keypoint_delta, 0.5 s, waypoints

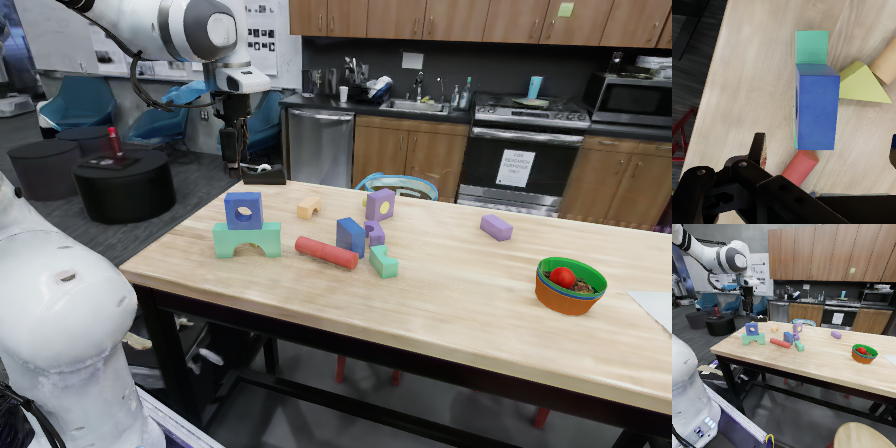R -199 282 729, 0 100 0, -6 0 100, 89. Camera 494, 1 49 87, 100 -2 0

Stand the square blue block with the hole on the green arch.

R498500501500500505499500496
